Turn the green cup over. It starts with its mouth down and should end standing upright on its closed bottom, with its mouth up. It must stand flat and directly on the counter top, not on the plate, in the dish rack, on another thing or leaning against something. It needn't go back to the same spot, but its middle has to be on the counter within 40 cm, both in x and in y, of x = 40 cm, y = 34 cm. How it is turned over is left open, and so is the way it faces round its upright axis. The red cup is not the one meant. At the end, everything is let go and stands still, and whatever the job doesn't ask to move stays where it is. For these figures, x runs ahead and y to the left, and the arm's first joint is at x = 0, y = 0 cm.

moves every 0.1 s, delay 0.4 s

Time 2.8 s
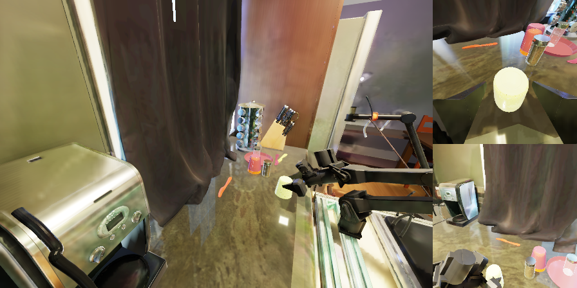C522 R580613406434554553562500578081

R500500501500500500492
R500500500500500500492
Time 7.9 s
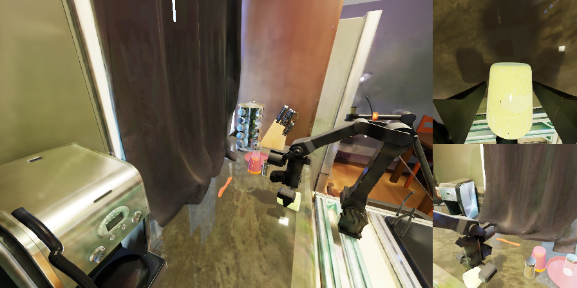C522 R577624387499600501557500583081

R498498501516500524500
R498499501512500518500
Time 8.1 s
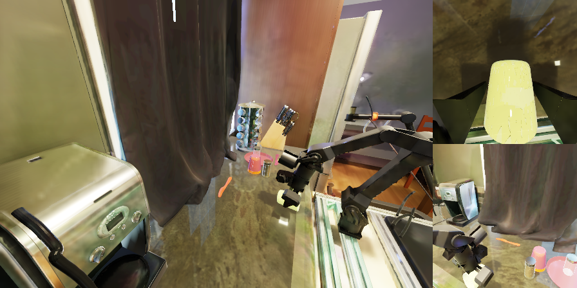C522 R577624388475595518557499582081

R499498501507500509495
R499500499502499503495
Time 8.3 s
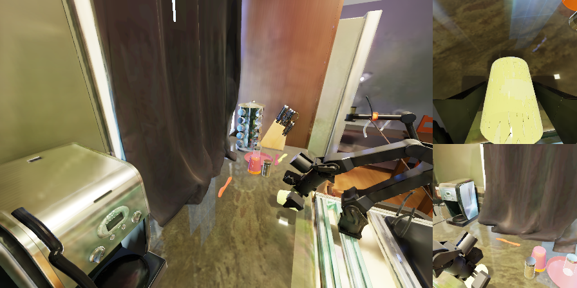C522 R577624388461588527557499582081

R500499500500500501492
R500500500500500500492
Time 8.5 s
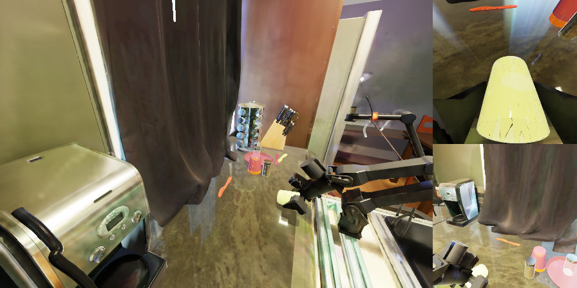C522 R576625389447576538557499582081

R500494500500500499492
R500490500499500498492
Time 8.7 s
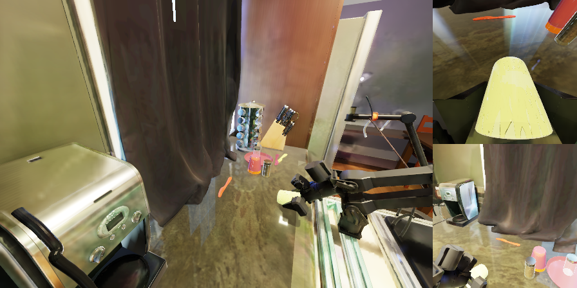C522 R575624389441569542557499582075

R500485500497500496495
R500484500495500493495
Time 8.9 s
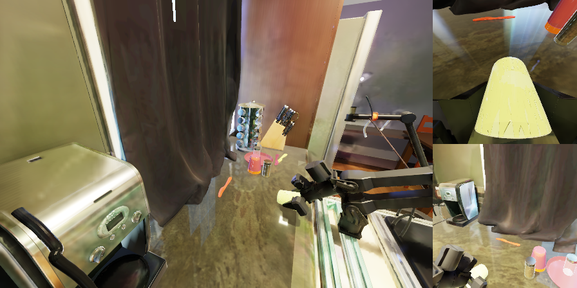C522 R576624389441569542557499582070

R500490500497500495492
R499496500499500499495
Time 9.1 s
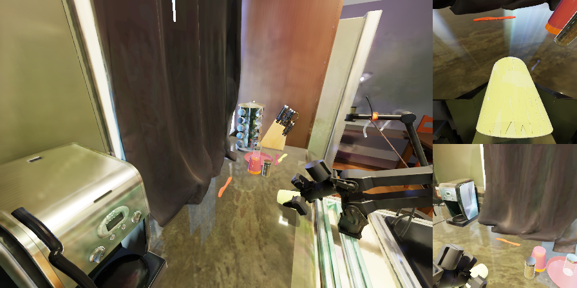C522 R575624389441569542557499582066

R500500500500500500495
R500500500500500500495
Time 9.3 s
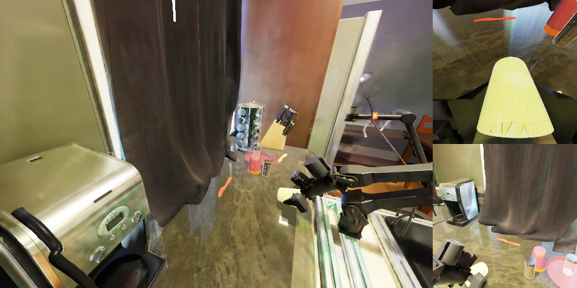C522 R576620389444572540557499582065

R500499500500500500506
R501499500495500493500
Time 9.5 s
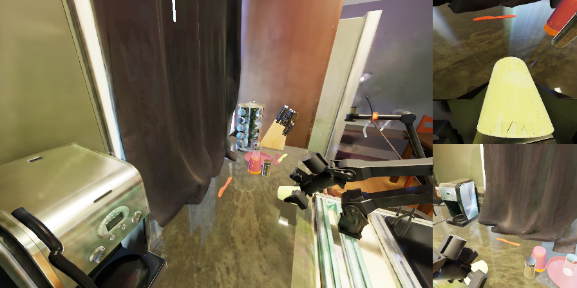C522 R576618389446575538557499582064

R500499499490500486500
R501498500485500479500
